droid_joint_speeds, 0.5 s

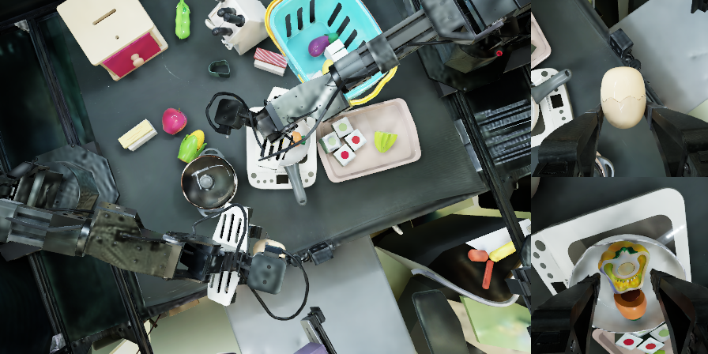R joints 6 27 -5 -3 65 44, -50 1 66, 4 5 -100, 81 -58 0, 48. L joints -37 -3 22 7 38 -8, -247 106 187, -27 -48 -83, -84 53 -3, 38. Camera -175 61 859, 7 -1 -100, -36 -93 -1

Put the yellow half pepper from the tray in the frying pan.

[0.00, 0.00, -0.04, 0.00, 0.05, 0.00, 0.25, 0.00, 0.00, 0.00, 0.00, 0.00, 0.00, 1.00]
